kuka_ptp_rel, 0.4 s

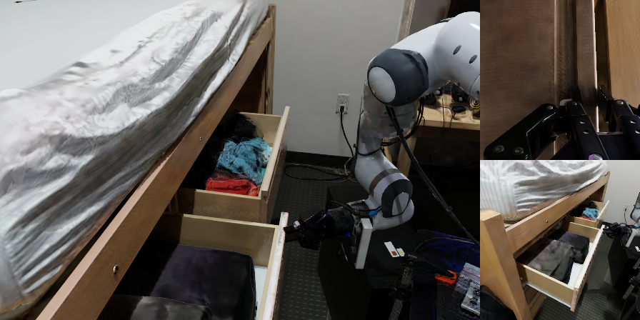R joints -34 70 -16 -109 100 75 -87, 475 -166 726, 74 68 0, 0 -1 100, 22. Camera 276 618 1414, 33 -79 -51, -92 -39 0

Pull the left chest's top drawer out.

PTP_REL {A1 -0.92, A2 1.63, A3 -3.52, A4 2.70, A5 -8.01, A6 -3.77, A7 -1.07}
GRIP(0.4)
